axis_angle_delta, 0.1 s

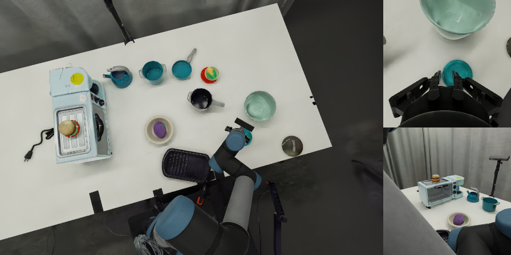R 422 -420 40, 15 -31 -94, -78 -62 8, 33. Camera 368 -140 1138, 15 -5 -99, -34 -94 0

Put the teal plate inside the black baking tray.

position: 0.0 0.2 -0.5; rotation: 0.64 0.76 -0.10 0.1
